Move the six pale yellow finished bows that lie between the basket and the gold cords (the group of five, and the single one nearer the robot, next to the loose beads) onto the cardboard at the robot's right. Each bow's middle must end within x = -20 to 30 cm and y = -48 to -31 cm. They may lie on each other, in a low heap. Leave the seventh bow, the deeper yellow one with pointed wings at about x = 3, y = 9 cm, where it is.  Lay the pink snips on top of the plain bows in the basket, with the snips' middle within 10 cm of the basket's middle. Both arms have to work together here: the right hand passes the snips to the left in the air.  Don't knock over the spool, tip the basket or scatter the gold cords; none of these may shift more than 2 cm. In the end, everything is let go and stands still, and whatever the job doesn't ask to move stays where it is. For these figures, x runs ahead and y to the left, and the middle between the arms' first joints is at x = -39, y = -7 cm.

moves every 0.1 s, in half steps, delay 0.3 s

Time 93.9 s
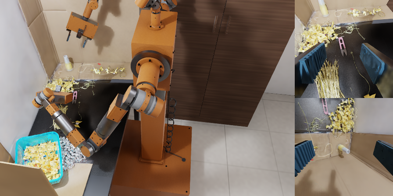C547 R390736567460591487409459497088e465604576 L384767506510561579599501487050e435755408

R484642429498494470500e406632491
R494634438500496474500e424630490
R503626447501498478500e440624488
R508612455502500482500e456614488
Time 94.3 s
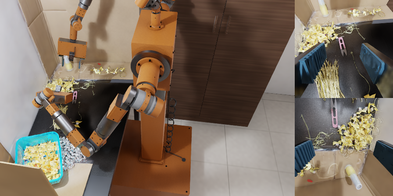C547 R384766550482597484402481491088e442629574 L384767506510561579599501487050e435755408

R513596464502500484500e468600490
R514576472502502486500e479582491
R512556482501502490500e487560494
R507532489e494534497
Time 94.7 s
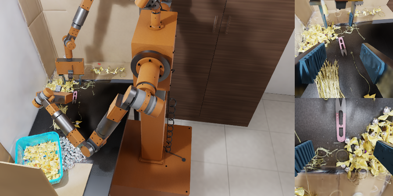C547 R385789541497599485401495490088e431651572 L384767506510561579599501487050e435755408

R503512495e498514498
hold
hold
hold
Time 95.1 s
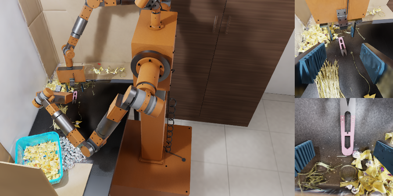C547 R387797538501599485400500491088e429661571 L384767506510561579599501487050e435755408

hold
R498502498502500500495
R498504498502500500495
R497504496500500500490
R497504496500500500490
R498504498500498500490
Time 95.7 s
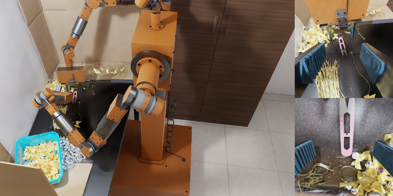C547 R386797537501599485400500491085e429662570 L384767506510561579599501487050e435755408

R500504498500498500490e497508510
R497504496500500500490
R497504496498500498490
R498504498500500498490
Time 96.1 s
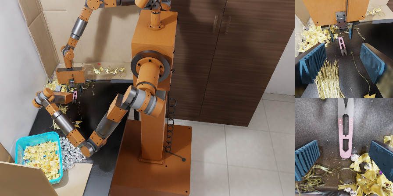C547 R385798537501599486401499490070e429663570 L384767506510561579599501487050e435755408

R498504498500500500490
R500506498500500500490
R500506498500500500490
R500506498500500500490
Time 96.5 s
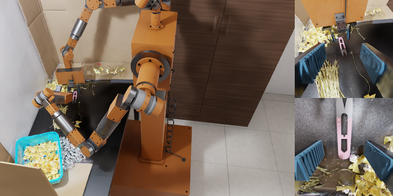C547 R385798537502599486400500490056e428665571 L384767506510561579599501487050e435755408

R500506498500500500492
R498506498
hold
R500504500
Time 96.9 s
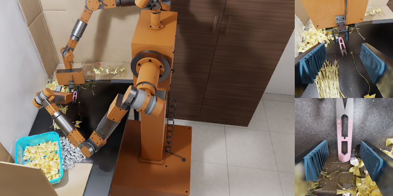C547 R385800536502599485400501490044e428666571 L384767506510561579599501487050e435755408

R500504500
R500504500e498506512
R500506500e496506513
R502506500
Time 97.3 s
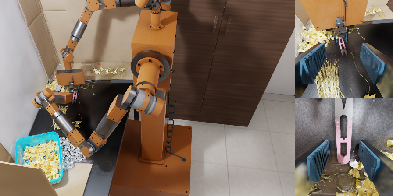C547 R385801536502599485400501490042e428667571 L384767506510561579599501487050e435755408

R502506500
R500506500
R500506500
R500506500
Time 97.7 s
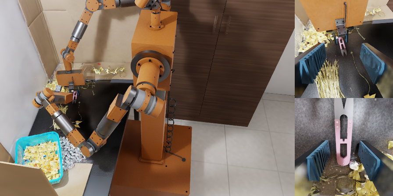C547 R385802536502599486401500490042e428668572 L384767506510561579599501487050e435755408

hold
R500504502
R500504500
R500504500
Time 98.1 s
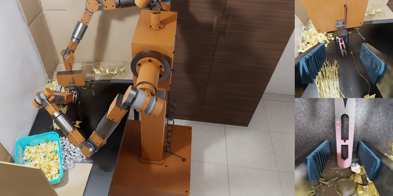C547 R385803535502599486401501490042e427669572 L384767506510561579599501487050e435755408

R500500500
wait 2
R500498500
R500496500
hold
R502500500500500500495
R500500500500500500495
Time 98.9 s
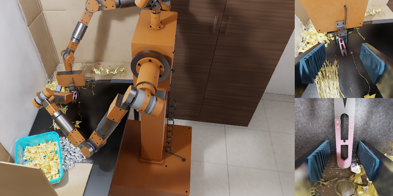C547 R385803535502599486401501490041e427669572 L384767506510561579599501487050e435755408

R500500500500500500490
R500500500500500500490
R500500502500500500490
R500500500500500500490
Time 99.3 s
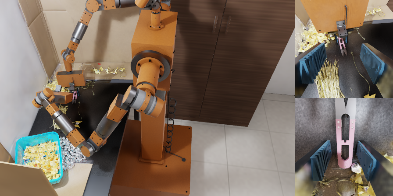C547 R385803535502599486401501490034e428669572 L384767506510561579599501487050e435755408

R500500500500500500490
R500500500500500500490
R500500500500500500490
R500500500500500500491
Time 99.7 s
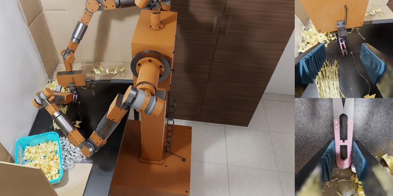C547 R385803535502599486401501490020e427669572 L384767506510561579599501487050e435755408

R500500500500500500495
R500498500500500500495
R501472496498502500495
R503446490498504500505
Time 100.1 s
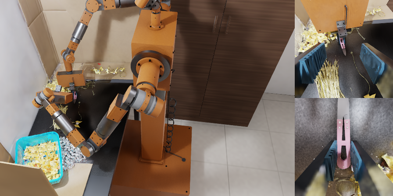C547 R385803535502599486401501490018e428668572 L384767506510561579599501487050e435755408

R502422469492516501500
R505408449488526502500
R508406444486526500500
R508408444486526500500
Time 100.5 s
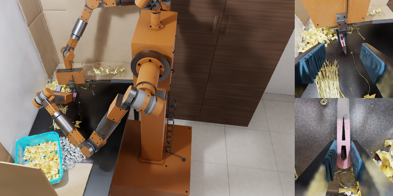C547 R386794533501599483400501496018e429660572 L384767506510561579599501487050e435755408

R501422449492516501500
R496434456
R494446458
R495454462
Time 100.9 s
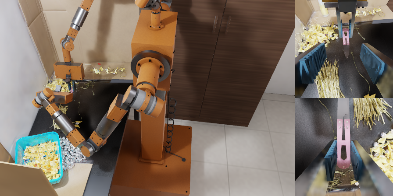C547 R387773521497597475401501514018e434646569 L384767506510561579599501487050e435755408

R495472480e504490501
R499492494e499498508
hold
hold
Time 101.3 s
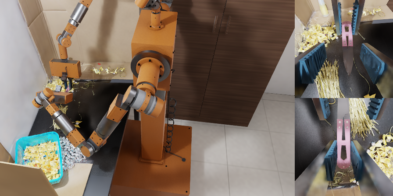C547 R387766514497597474401500513018e436641567 L384767506510561579599501487050e435755408

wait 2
L506496503500500500495
L513490504500500500495
L508494503500500500490
L502498502500500500490
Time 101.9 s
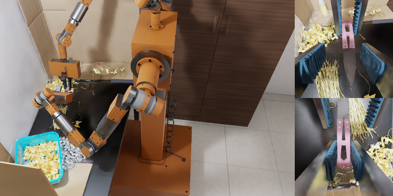C547 R387766514497596474401500513018e436641567 L385766506510561579599501487047e436755408

L500500500500500500490
L500500500500500500490
L500500500500500500490
L500500500500500500490
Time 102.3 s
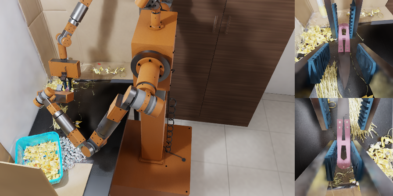C547 R387766514497596474401500513018e436641567 L385765506510560579599501487036e436755408

L500500500500500500490
L500500500500500500490
L500500500500500500490
L500500500500500500491
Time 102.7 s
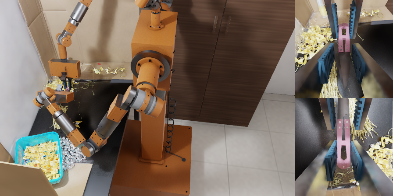C547 R387766514497597474401501513018e436641567 L385765506510560579599501487022e436755408

L500500500500500500492
L500500500500500500495
L500500500500500500495
L500500500500500500505
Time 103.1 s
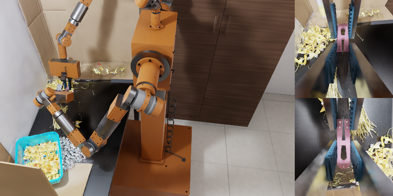C547 R387766514497597474401500514018e436641567 L386765506510560579599501486015e436755408

hold
hold
hold
R500500500500502500527
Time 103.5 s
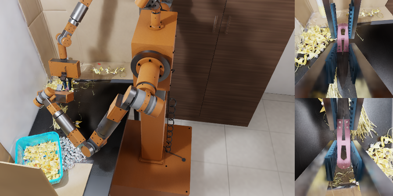C547 R387766514497597474401500513018e436641567 L386765506510560579599501486015e436755408

R500500500500502500527
R500500500500500500519
R500500500500500500506
hold
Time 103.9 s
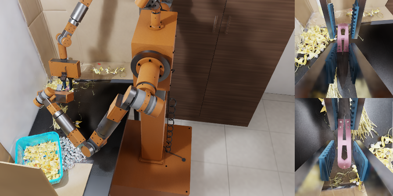C547 R387766514497597474401501514038e436641567 L386766506510560579599501486015e436755408

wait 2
R502474512 L496482486
R503450522 L492462473
R500428530 L489446461
R500418532 L486440454
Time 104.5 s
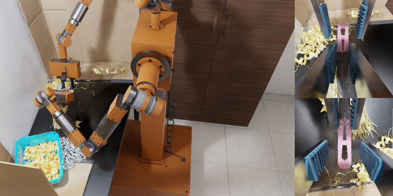C547 R388765515498597474401502514045e437639569 L386765506511561579599500486015e435755407

R498450518 L490464471
R499486504 L495490493
hold
hold
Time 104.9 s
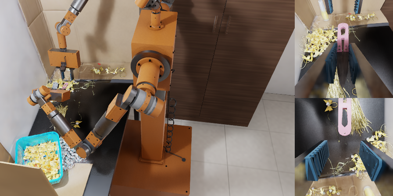C547 R387750521497597475401500514045e440631573 L383754498510560579599501487015e432752404

hold
L491512477500496498500e508504485
L466546418499484494500e527516450
L442582342497472490500e553526404
L436606273493462491500e575522371
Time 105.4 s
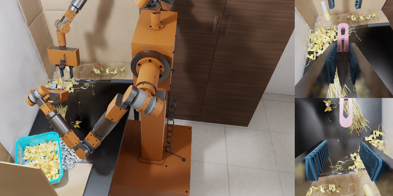C547 R387751521497597475401500514045e441629574 L384754497510560579599501487015e434752399

L444606227489458495500e591512354
L462590210486458498500e595496356
L479560230484462502500e587482373
L494532281485472506500e571476399
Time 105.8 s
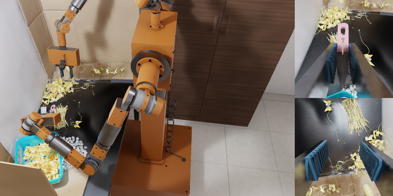C547 R387751521497597475401500514045e441629574 L371774453493563577599496512015e445754380

L502514365490484503500e542480440
L501504447496494501500e515490478
L501500492
hold
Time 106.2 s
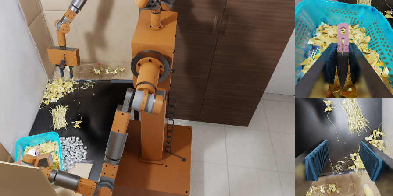C547 R387751521497597475401500514045e441629574 L367782407476570567594500534015e460752359

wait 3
L500512500
L500526500
L500528500
L500528500
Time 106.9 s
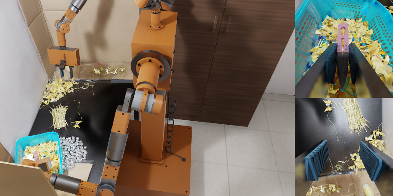C547 R387751521497597475401500514045e441629574 L367783406475570567594501534015e461752357

L500528500
L502524500
L502512500500500500527
L500502500500500500527
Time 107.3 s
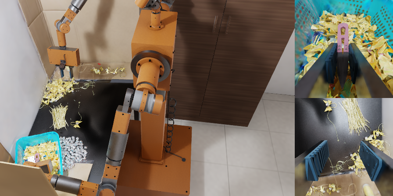C547 R387751521497597475401500514045e441629574 L367788406475570567594501534015e462753358

L500500500500500500519
L500500500500500500506
hold
hold
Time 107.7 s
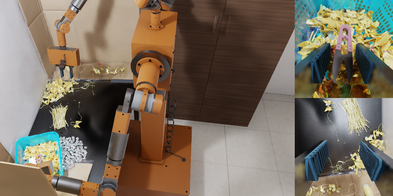C547 R387751521497597475401500514045e441629574 L368789406475570567594501534042e462753358

hold
L501474496
L505450489
L506424483
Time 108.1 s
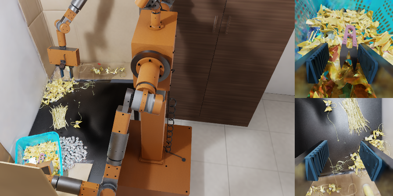C547 R387751521497597475401500514045e441629574 L368789406475570567594501534042e462753358

L505406475
L505410477
L505420479
L502456488
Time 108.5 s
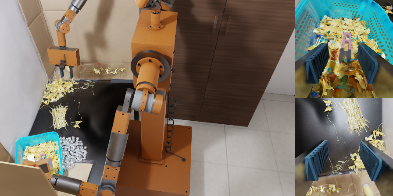C547 R387751521497597475401500514045e441629574 L369774403476570568594500533042e461749354

L497488494
hold
hold
hold
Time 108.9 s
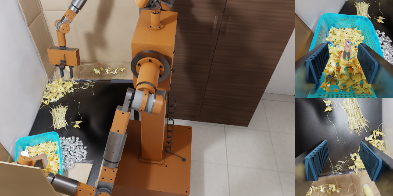C547 R387751521497597475401500514045e441629574 L370764400475570567594501534042e459745350

hold
hold
hold
hold
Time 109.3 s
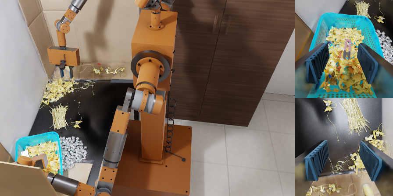C547 R387751521497597475401500514045e441629574 L370765400475570567594501534042e459745350

hold
hold
hold
hold
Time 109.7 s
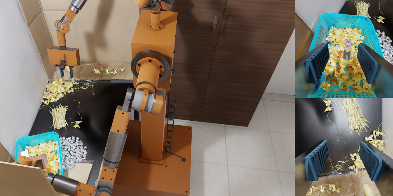C547 R387751521497597475401500514045e441630574 L370765400475570567594501534042e459745350

hold
hold
hold
hold
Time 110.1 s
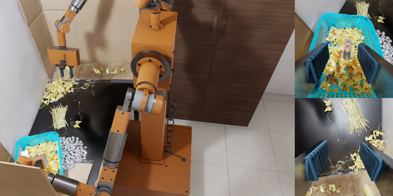C547 R387751521497597475401500514045e441630574 L370765400475570567594501534042e459745350

done
